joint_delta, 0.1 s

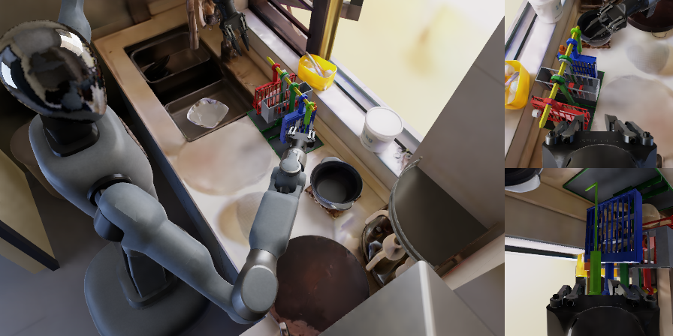R joints -2 32 -40 100 -110 7 2, 642 -95 446, 73 64 -24, -66 75 -2, 35. L joints 107 49 -81 -72 -60 29 74, 570 184 583, 13 -43 -89, -98 -20 -5, 33. Camera 57 -670 1413, 29 45 -84, 84 -54 0

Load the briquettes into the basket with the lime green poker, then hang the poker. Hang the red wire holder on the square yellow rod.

R487429509581519495488501 L500500500500500500500501
